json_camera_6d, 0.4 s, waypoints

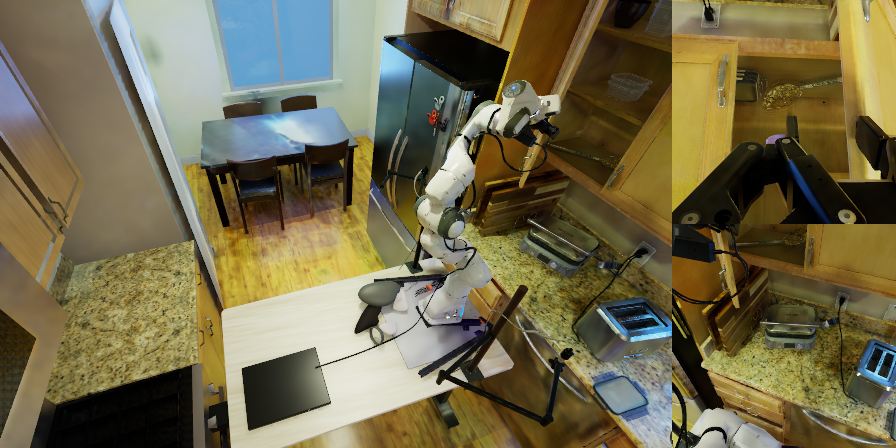R 827 -352 1322, 72 26 64, -38 -63 68, 43. Camera 1411, 0 -74 -67
{"arm": {"position": [0.827, -0.352, 1.322], "rotation": [-0.576, 0.735, 0.358, -0.379, -0.628, 0.680], "gripper": 0.043}}

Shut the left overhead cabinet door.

{"arm": {"position": [0.943, -0.332, 1.302], "rotation": [-0.563, 0.728, 0.392, -0.343, -0.637, 0.691], "gripper": 0.044}}
